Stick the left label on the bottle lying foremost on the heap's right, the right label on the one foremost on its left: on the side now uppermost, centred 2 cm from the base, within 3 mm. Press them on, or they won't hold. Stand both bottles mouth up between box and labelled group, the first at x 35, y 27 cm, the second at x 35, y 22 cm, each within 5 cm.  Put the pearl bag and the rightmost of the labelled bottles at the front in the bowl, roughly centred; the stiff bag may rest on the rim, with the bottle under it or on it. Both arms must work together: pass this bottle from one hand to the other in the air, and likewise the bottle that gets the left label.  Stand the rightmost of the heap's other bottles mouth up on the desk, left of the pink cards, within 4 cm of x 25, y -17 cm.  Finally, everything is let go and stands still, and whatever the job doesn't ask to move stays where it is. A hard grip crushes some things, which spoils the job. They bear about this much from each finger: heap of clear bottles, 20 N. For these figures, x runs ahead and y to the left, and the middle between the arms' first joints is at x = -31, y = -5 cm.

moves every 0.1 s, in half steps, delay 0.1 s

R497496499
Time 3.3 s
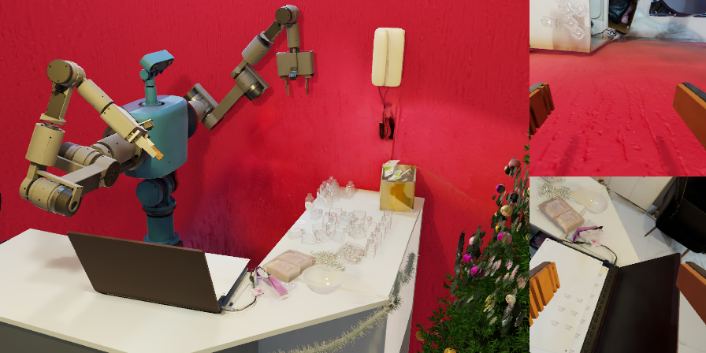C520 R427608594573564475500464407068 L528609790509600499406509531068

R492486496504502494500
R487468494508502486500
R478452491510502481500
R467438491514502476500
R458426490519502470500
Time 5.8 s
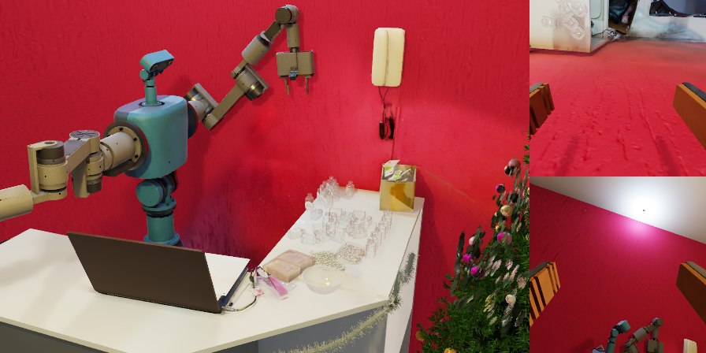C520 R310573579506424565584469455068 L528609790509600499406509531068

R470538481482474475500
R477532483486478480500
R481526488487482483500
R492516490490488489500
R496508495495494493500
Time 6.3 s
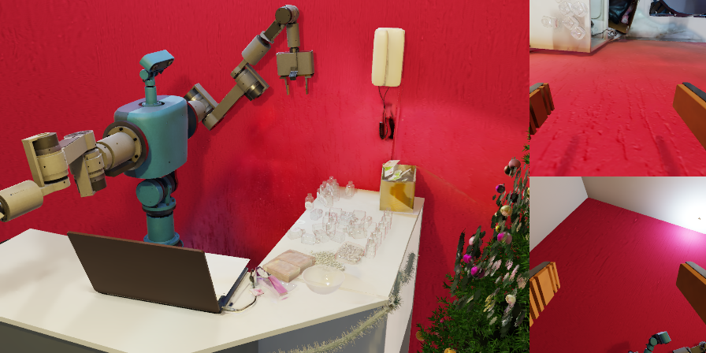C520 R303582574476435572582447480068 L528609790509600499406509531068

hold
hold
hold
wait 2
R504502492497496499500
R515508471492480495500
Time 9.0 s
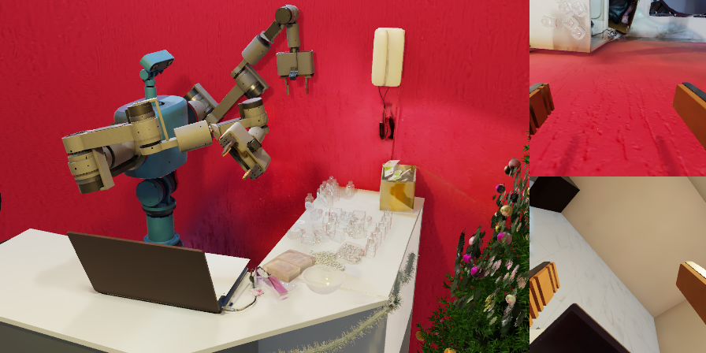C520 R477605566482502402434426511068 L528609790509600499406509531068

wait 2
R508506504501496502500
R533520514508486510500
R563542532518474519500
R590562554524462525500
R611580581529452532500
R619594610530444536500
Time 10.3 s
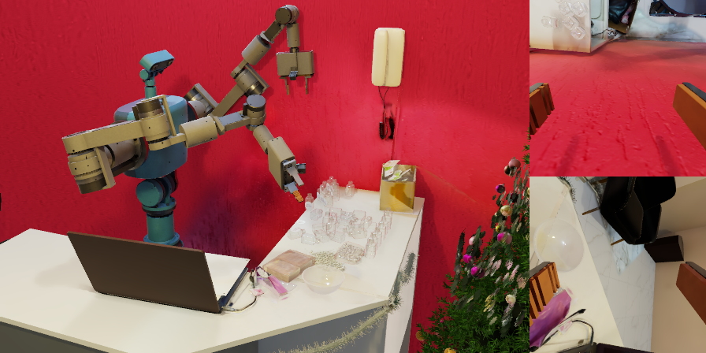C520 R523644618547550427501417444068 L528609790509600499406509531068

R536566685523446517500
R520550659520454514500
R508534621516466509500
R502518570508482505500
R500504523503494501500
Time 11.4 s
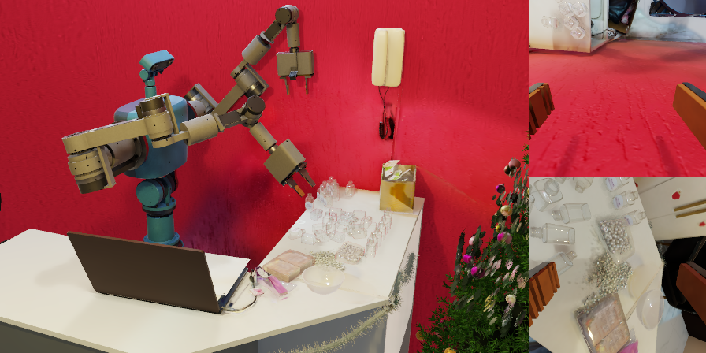C520 R530659662563569464539432438068 L528609790509600499406509531068

R504592575543486512500
R503610601558486513500
R500606615568490511500
R500586609569496509500
R503560589562502507500
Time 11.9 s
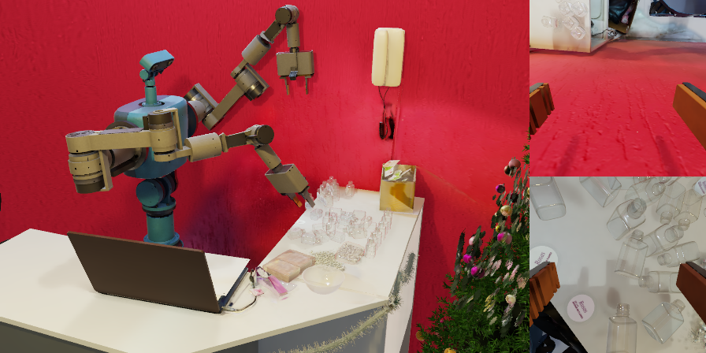C520 R531682686558581508551472419068 L528609790509600499406509531068

R504540563551504505500
R504520535531504503500
R502508510511502502500
hold
hold
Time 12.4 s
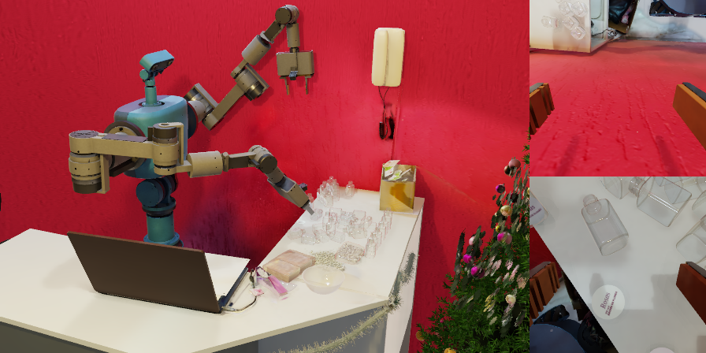C520 R532690697556576532549501413068 L528609790509600499406509531068

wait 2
R495516504500496500500
R484546514500488500500
R482552515500486500500
R489526506500494500500
R496506501
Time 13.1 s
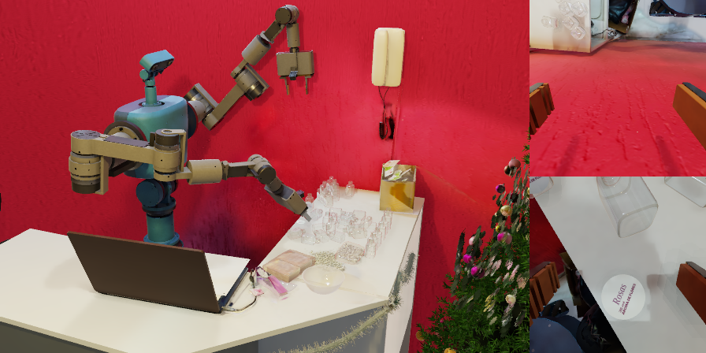C520 R529698700553576536556501417068 L528609790509600499406509531068

hold
hold
hold
R501502497500500500467
R501504497500500500467
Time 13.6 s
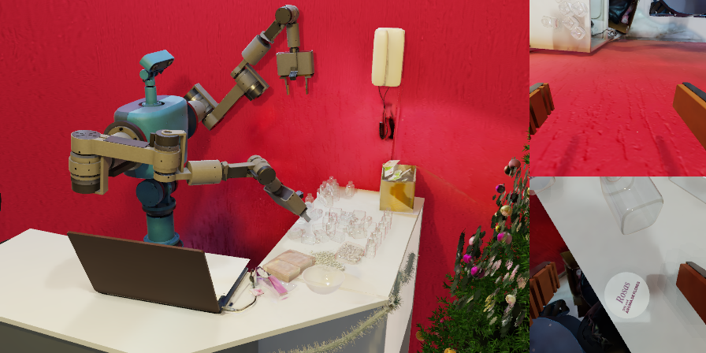C520 R529698700553576536556501417057 L528609790509600499406509531068

R501506497500500500490
R501504497
R501504497
R500504496
R501504497
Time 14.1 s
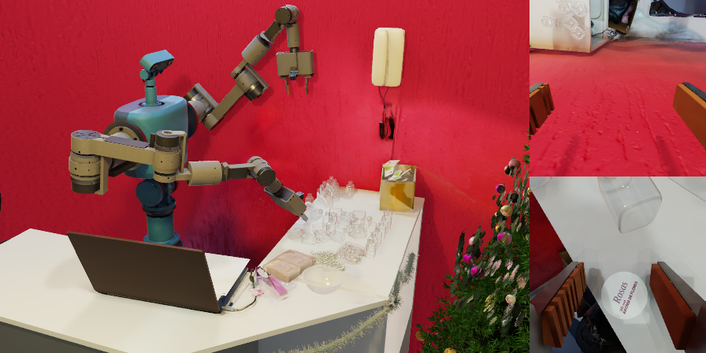C520 R529699699554576536556500417037 L528609790509600499406509531068

R503506497
R504506499
R502504499
hold
R500502500
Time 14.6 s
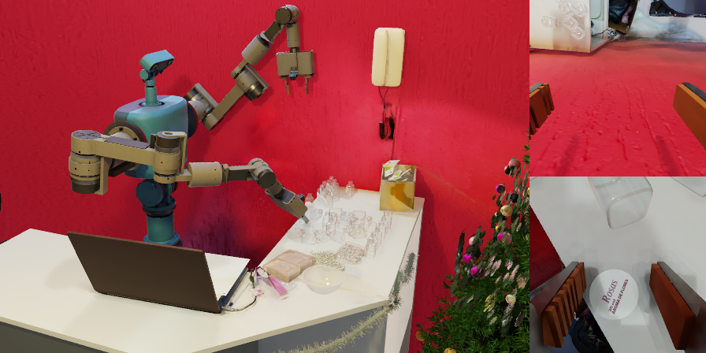C520 R530700698554576536556500417037 L528609790509600499406509531068

R500504500
R502504499
hold
hold
hold
hold
hold
hold
hold
R498502501
hold
R500500500
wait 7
R500502500500500500495
R500502500500500500495
R498502501500500500494
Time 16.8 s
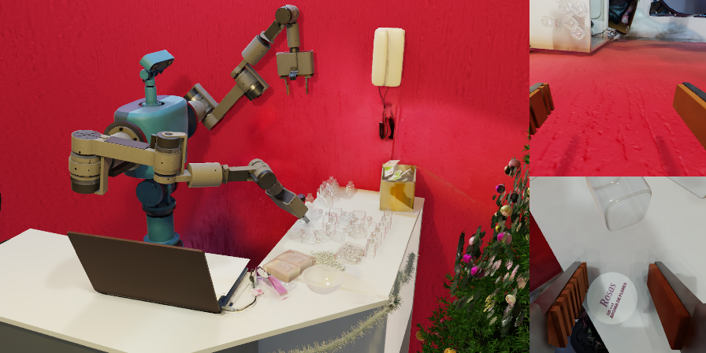C520 R530700698554576536556500417034 L528609790509600499406509531068

R500500500500500500495
R500500500500500500494
R498502501500500500495
R500502500500500500494
R500500500500500500495
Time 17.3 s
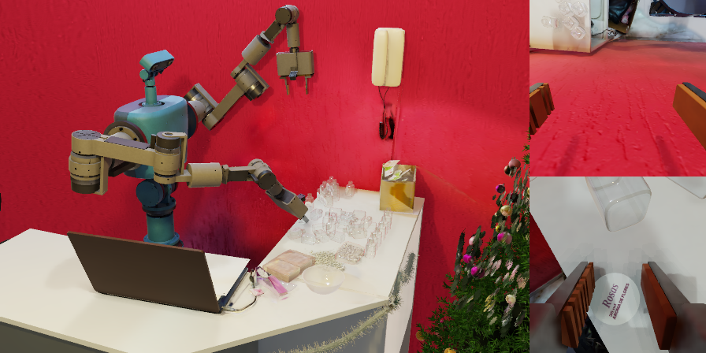C520 R530700698554576536555500417025 L528609790509600499406509531068

R500500500500500500494
R500502500500500500494
R499492498500500500494
R499482498500500500495
R500448500500500500495
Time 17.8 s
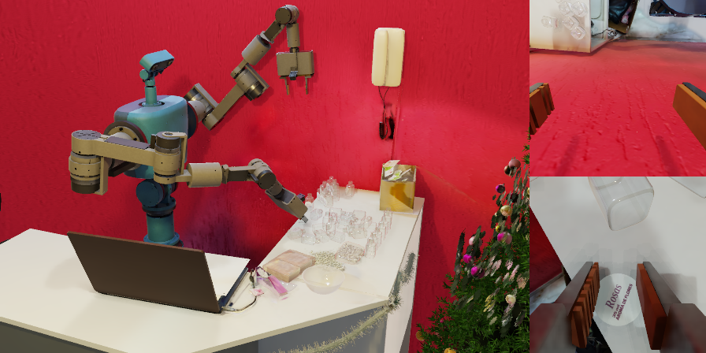C520 R530699699554576536556500417021 L528609790509600499406509531068

R500414500500500500507
R502444499
R502484499
hold
hold
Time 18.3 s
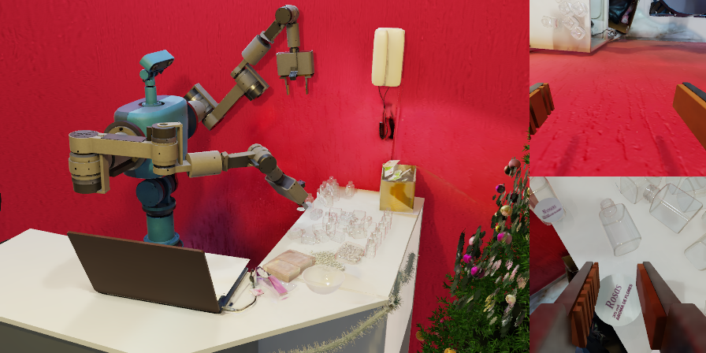C520 R530688699554576536556500417021 L528609790509600499406509531068

R499498485
R495498451500504500500
R488498411500508500500
R476498387498508501500
R467496382498508501500
R468496397500508500500
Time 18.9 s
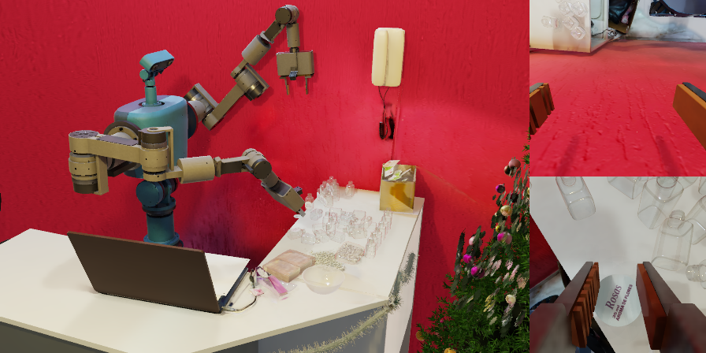C520 R525687680555576534552500415021 L528609790509600499406509531068

R476498436
R492498471
R500498494
hold
hold
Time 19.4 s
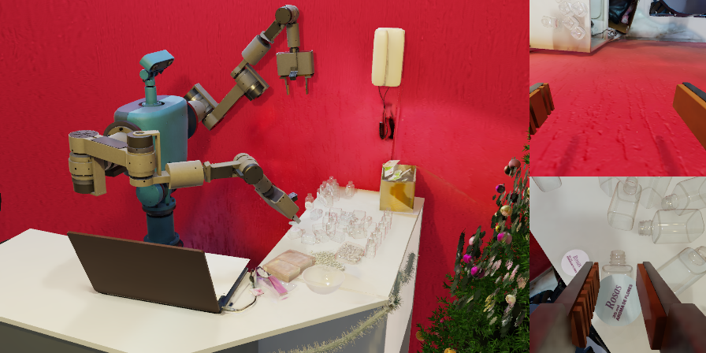C520 R522687668556576532549500413021 L528609790509600499406509531068

hold
R503510503
R509526507
R509530507
R503516503
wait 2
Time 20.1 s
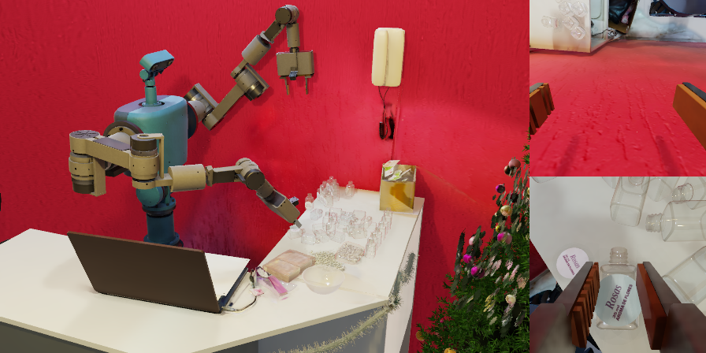C520 R523691670556577532550500413021 L528609790509600499406509531068

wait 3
R500504500
R502506499
R503508501
R501506502
hold
R500502500
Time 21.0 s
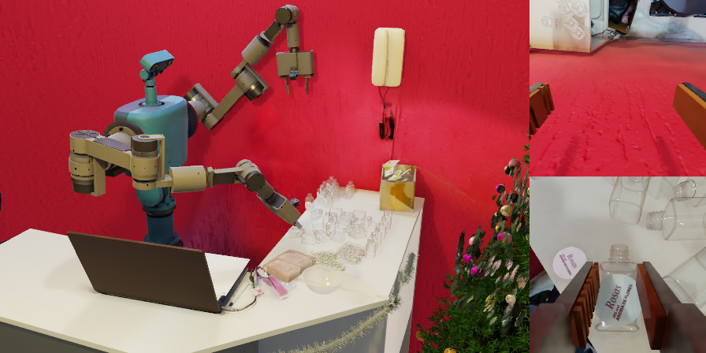C520 R523693670556576532550500413021 L528609790509600499406509531068

hold
R500504500
R500504500
hold
R500502500
R502502499
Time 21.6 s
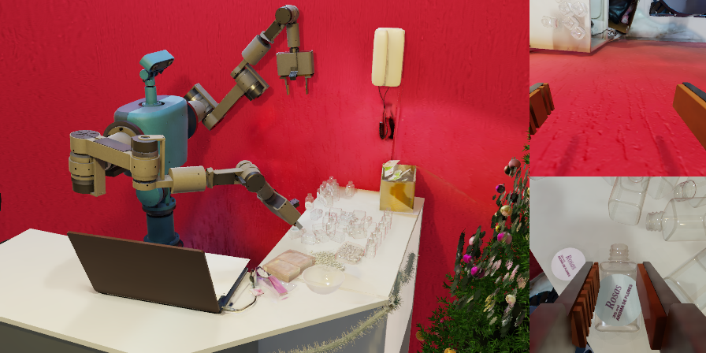C520 R523693670556576532550500413021 L528609790509600499406509531068

R503502501
hold
hold
hold
hold
hold
R500502500
hold
hold
hold
hold
R500498500
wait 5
R500496500 L500500500500500500466
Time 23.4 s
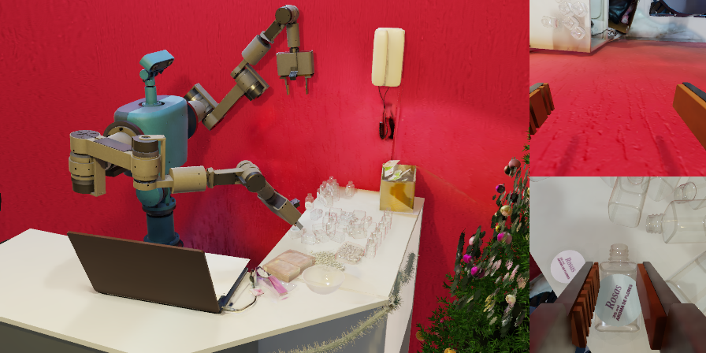C520 R524693670556576532550500413021 L528609790509600499406509531068

R500494500 L500500500500500500466
R500494500 L500500500500500500489
R500494500
R500494500
hold
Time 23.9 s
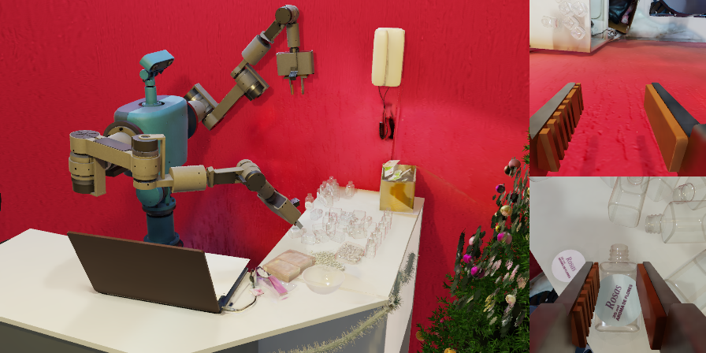C520 R524692670556576532550500413021 L528609790509600499406509531034

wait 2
R500498500
R496498501
R496500501
R496500501
R496500501
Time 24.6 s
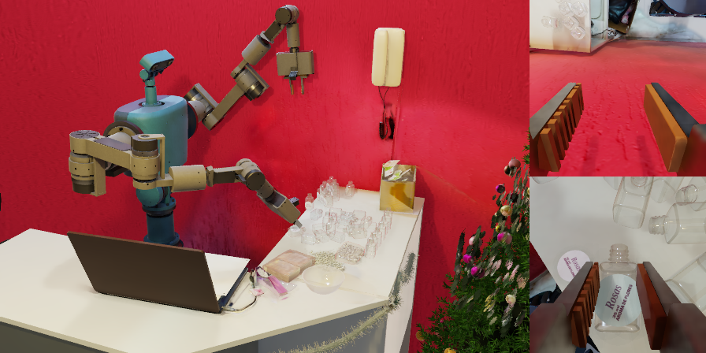C520 R523692671556576533550500413021 L528609790509600499406509531034

R496500501500498500500
hold
R496500501
R497500503500496500500
hold
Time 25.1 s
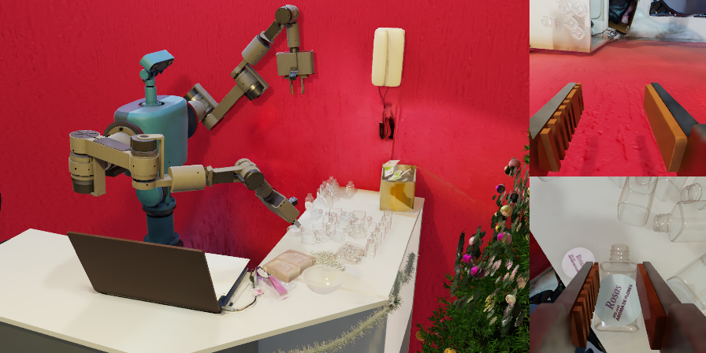C520 R522692671555576533552500414021 L528609790509600499406509531034

hold
hold
hold
R499502498500500500520
R498504501500500500519
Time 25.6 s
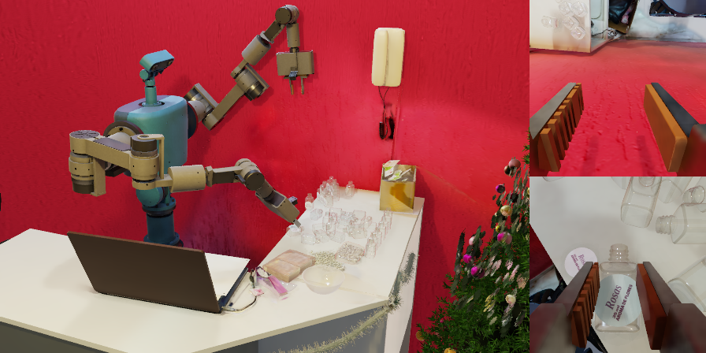C520 R522692671555576534552500415028 L528609790509600499406509531034

R498500501500500500505
R500496500
R502486499
R502476499
R497486499497502503500
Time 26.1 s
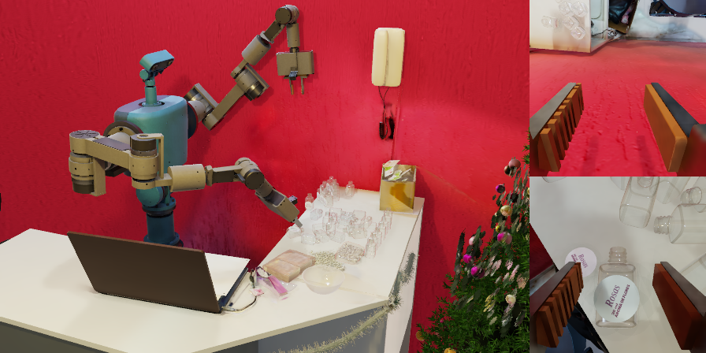C520 R522690671555576534552500415040 L528609790509600499406509531034

R497500497496502508500
R497504499495500508500
R497504499495500508500
R497502499496500508500
R497502499496502508500
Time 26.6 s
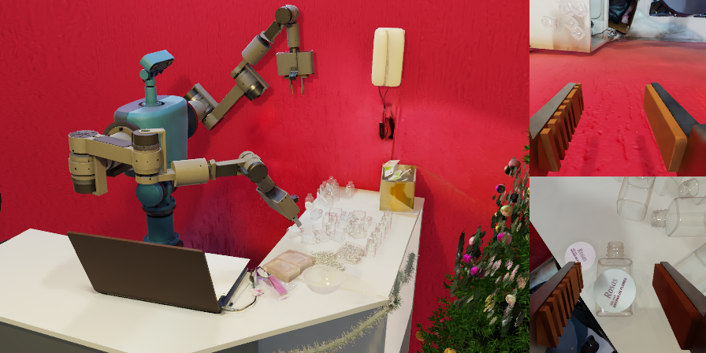C520 R521690670550581530551500414040 L528609790509600499406509531034

R497504499495502508500
R497504499495500508500
R497504499495500508500
R498502501496502506500
hold
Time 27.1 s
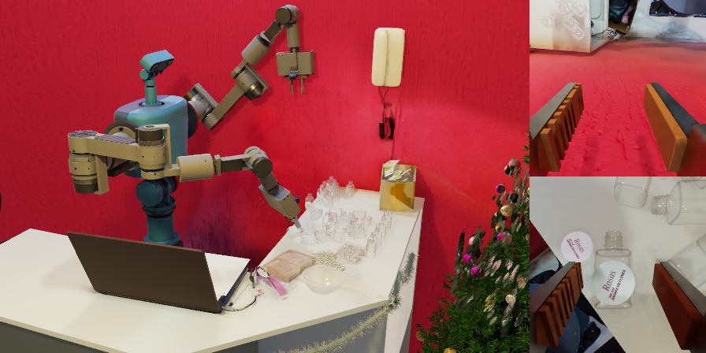C520 R520691670544586526550500413040 L528609790509600499406509531034

hold
hold
hold
R499514498
R499538498500498500500
R500542500
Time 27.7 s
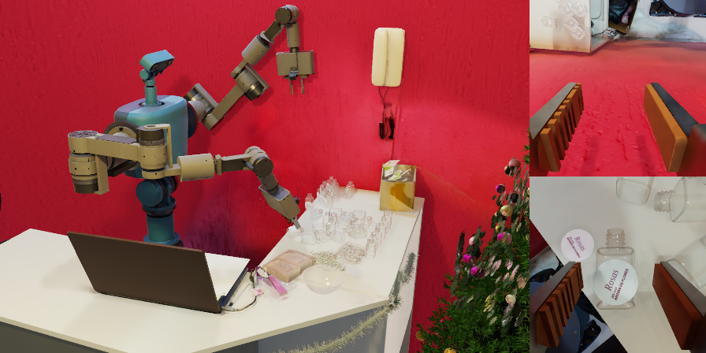C520 R520693670543587525550500413040 L528609790509600499406509531034

R500522500
R500506500
hold
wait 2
R500506500499500498495
R500512500499500498495
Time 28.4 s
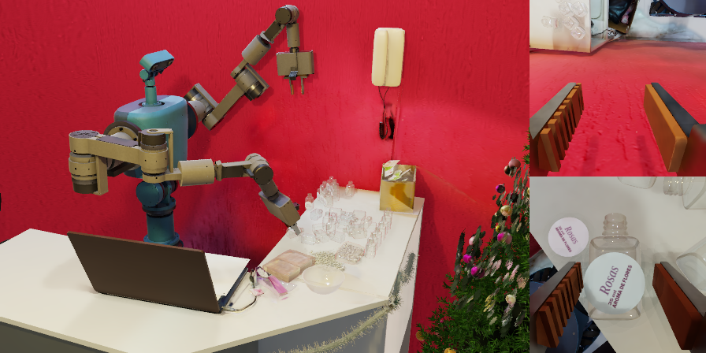C520 R520698670543587525550500414039 L528609790509600499406509531034

R498514501500498500494
R500514500500500500494
R500508500500500500494
R500502500500500500494
R500500500501500502494
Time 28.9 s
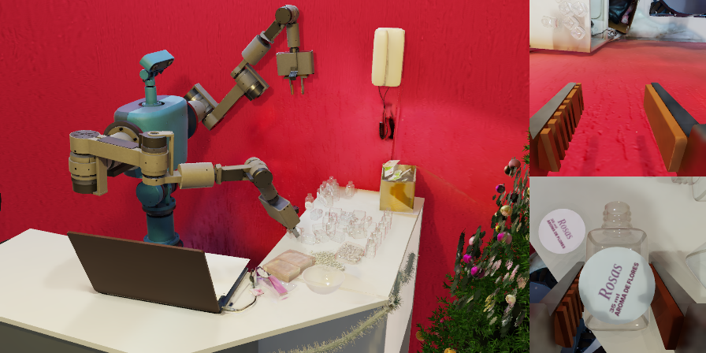C520 R520700670544586525551499414030 L528609790509600499406509531034

R500500500500500500494
R501498502500500500495
R500498500500500500495
R500500500500500500507
hold
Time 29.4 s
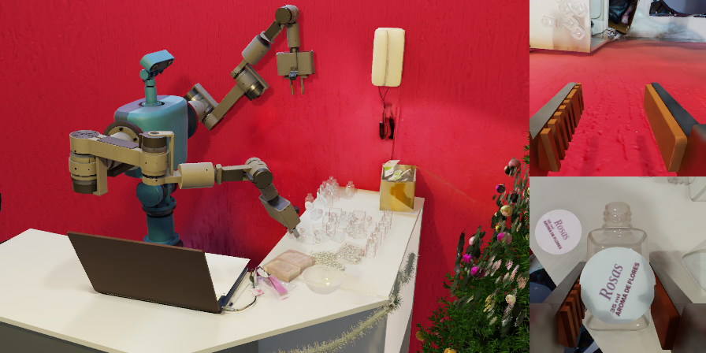C520 R520700670544586525551500414028 L528609790509600499406509531034

R499490503
R500480500
R500452500
R499426498
R501454497
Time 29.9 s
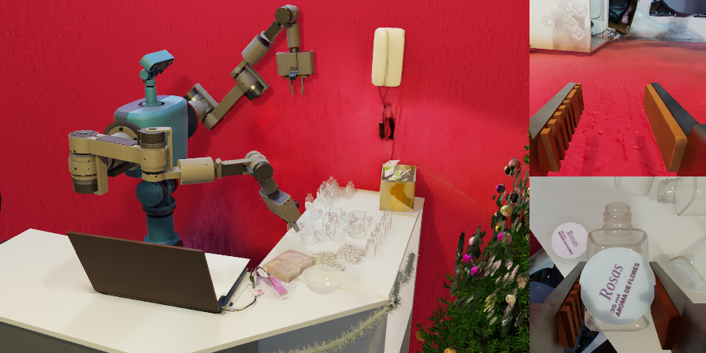C520 R520693670543586525551500414028 L528609790509600499406509531034

R502490499
hold
hold
L503502497
L511506490501496497500
L520514480502490495500
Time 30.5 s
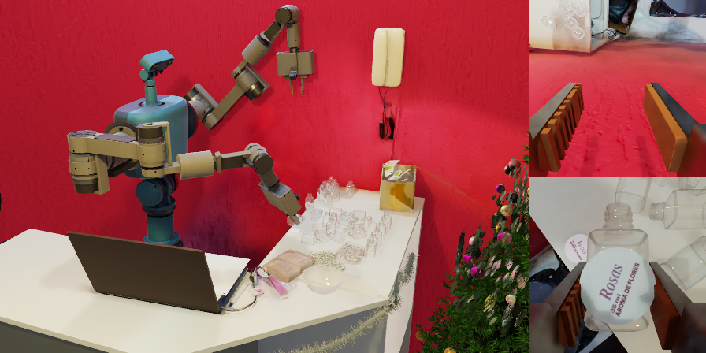C520 R521689670544586525551499414028 L529609790510600499405509530034

L529520470504486492500
L537526461504482488500
L541534451503480486500
L546540438501478485500
L547544430498478484500
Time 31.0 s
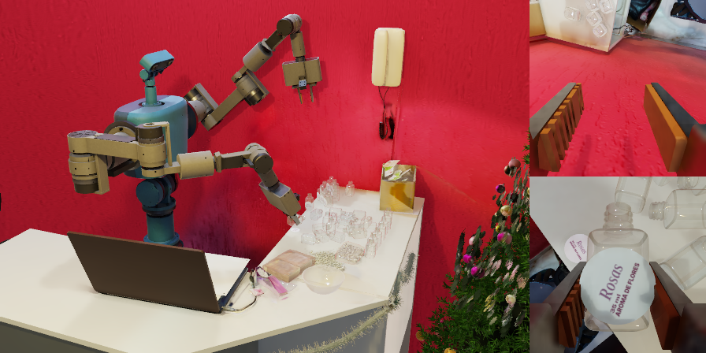C520 R521689670544586525551499414028 L538616779519598504403519514034

L546550421498478484500
L541554410496478482500
L537558403491478482500
L528562398487480483500
L520566392484482485500
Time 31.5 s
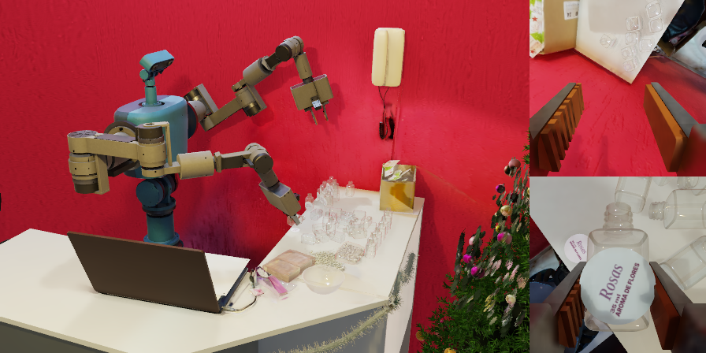C520 R521689670544586525551499414028 L550630755535594504407535491034

L511566385480484486500
L498566384479486491500
L488566387478488493500
L482564394476490494500
L475560398475490496500
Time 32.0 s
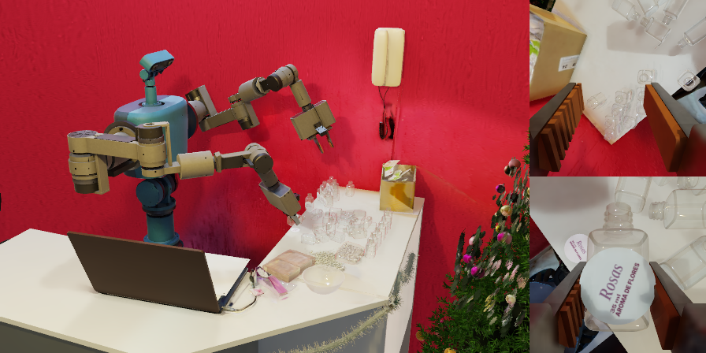C520 R521689670544586525551499414028 L551647725544589492414540468034

L470554407476492498500
L469546422479494501500
L468540431482494502500
L471532445486496503500
L477522460491498503500
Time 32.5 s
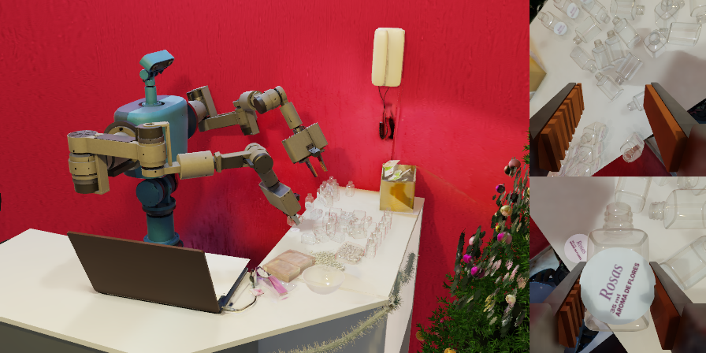C520 R521689670544586525551499414028 L543660702545586478417532454034

L485512478494498502500
L495506491
hold
hold
hold
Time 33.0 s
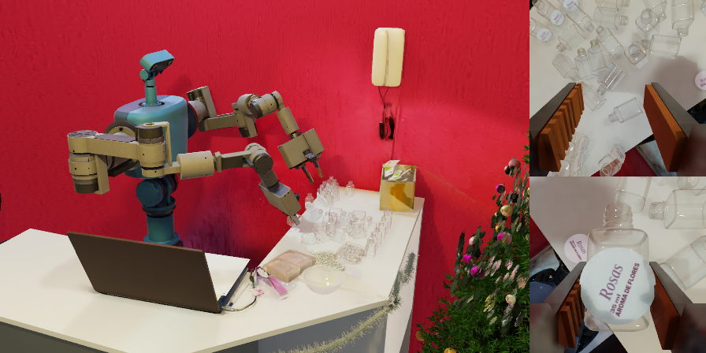C520 R521689670544586525551499414028 L540663698544586475417529452034

hold
L499500498498500501500
L499498498493494505500
L499496496486484509500
L498494494480478514500
L497492492475474518500
L497488492472468521500
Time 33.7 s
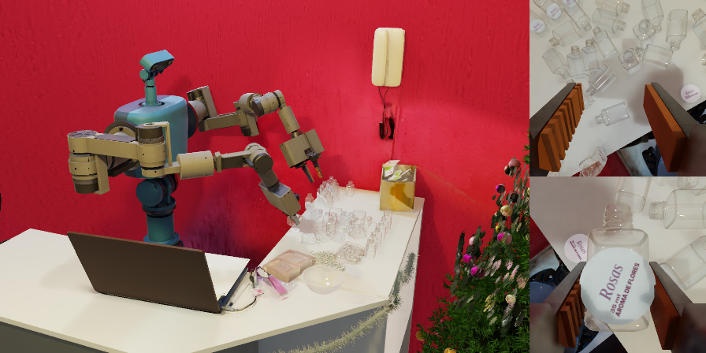C520 R521689670544586525551499414028 L540662697541586470423515439034

L497486491469466526500
L497484491468462529500
L494480489467460531500
L492478490466460534500
L493474492466458536500
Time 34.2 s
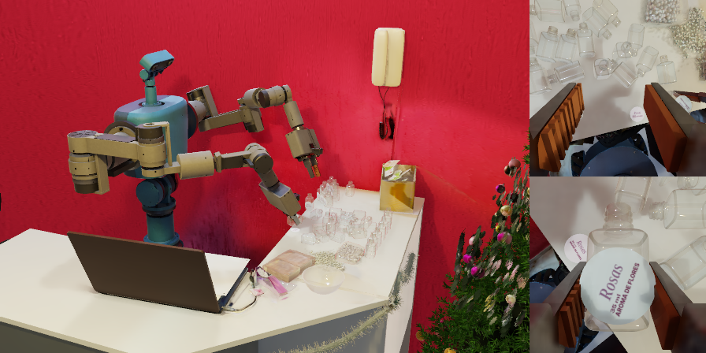C520 R521689670544586525551499414028 L539658694531585456451475417034

L493472494469460537500
L493474494471462536500
L493474494474466533500
L493474494478470532500
L494476496481474528500
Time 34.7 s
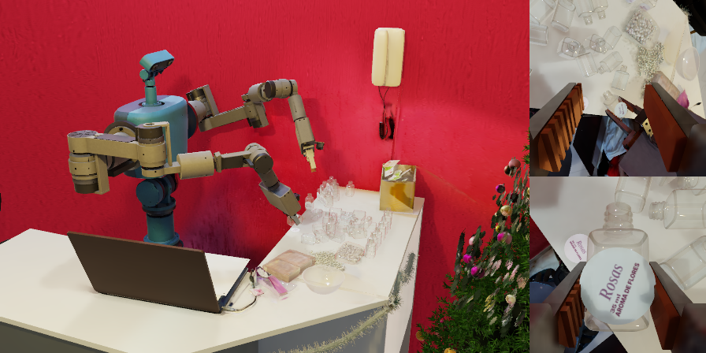C520 R521689670544586525551499414028 L536651692521579443497442419034

L494480496483480523500
L497484499489484517500
L498490501495490510500
hold
hold
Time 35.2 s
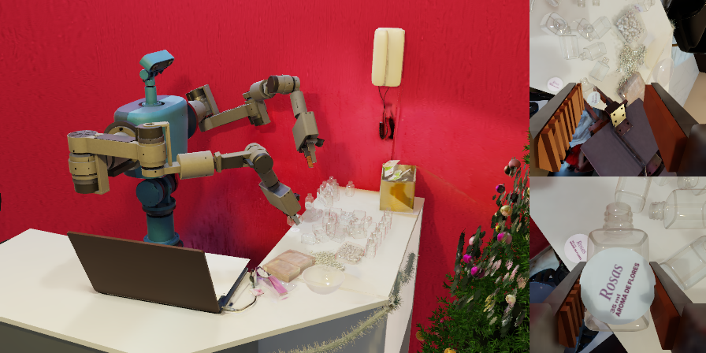C520 R521689670544586525551499414028 L536647691518576437519435427034

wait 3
R503494508503498497500
R508482523509490490500
R516464539516482481500
R525446546523478475500
R530430542525478469500
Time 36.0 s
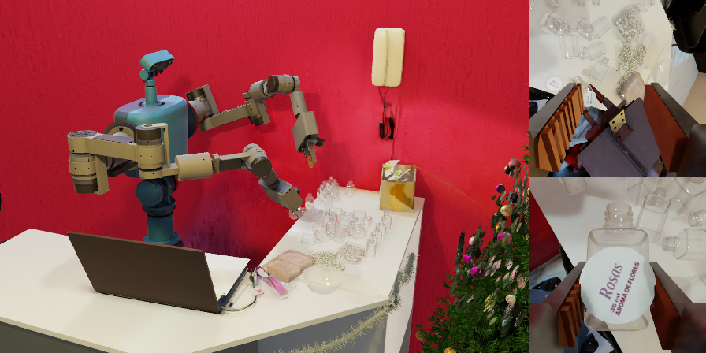C520 R523683676549579537560501420028 L536647691518576437519435427034

R533420532524484466500
R534418517521490465500
R531424503518494468500
R524440495512498474500
R515464494507500485500
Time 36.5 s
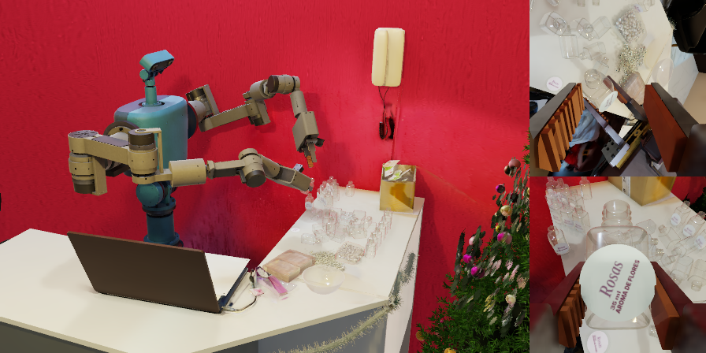C520 R531663682563552557569495428028 L536647691518576437519435427034

R505488496504500494500
hold
hold
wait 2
L503508497
L507524489501500497500
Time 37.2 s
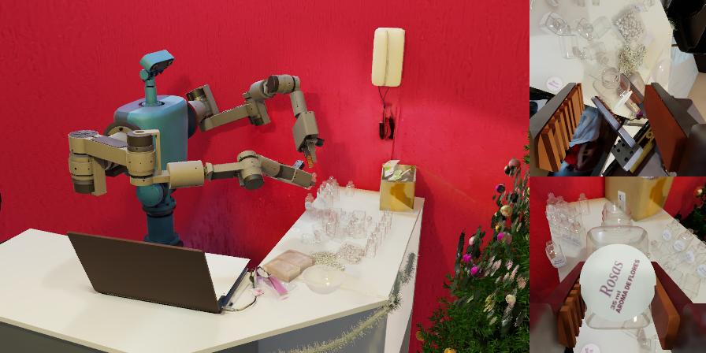C520 R532659681566547558569493428028 L536647691518576437520435427034

L507526489
L502512495
hold
hold
hold
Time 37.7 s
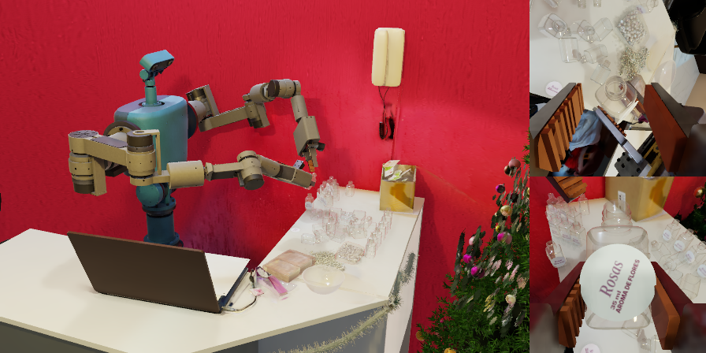C520 R532659681566547558569493428028 L537650690518576437519435427034

hold
L501508491
L504522475
L503524473
L500514487
L499504496
L500500500
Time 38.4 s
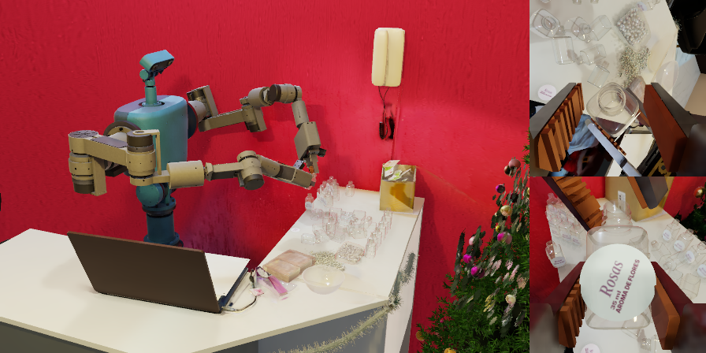C520 R532659681566547558569493428028 L537654686518576438519435426034

hold
hold
L500500500498500501495
L500500500498500501495
L500500500500500500494
L500500500500500500494
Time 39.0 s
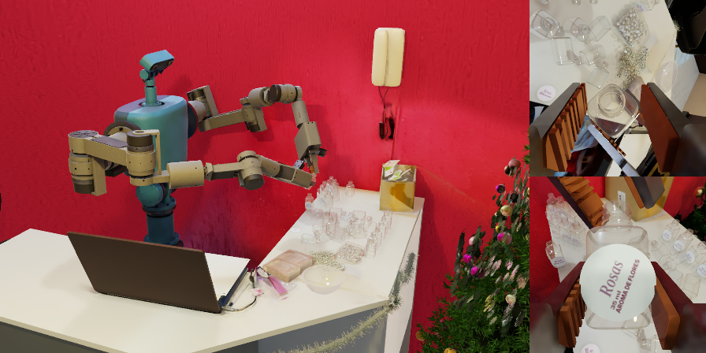C520 R532659681566547558569493428028 L538654686518576437519435427028

L500500500500500500494
L500500500500500500494
L497500499500500500494
L500500500500500500494
L500500500500500500494
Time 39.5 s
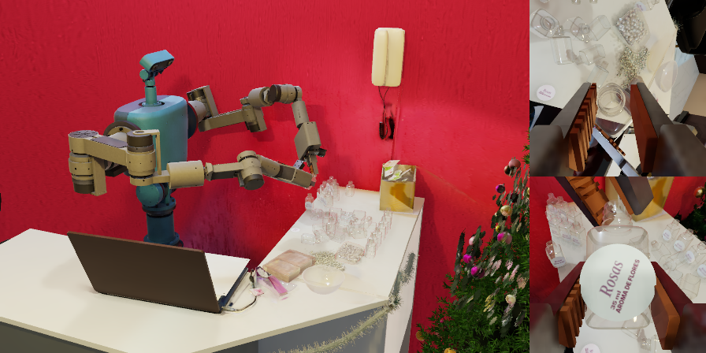C520 R532659681566547558569493428028 L537654686518576437519435427017

L500500500500500500494
hold
hold
hold
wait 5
R500500500500500500516
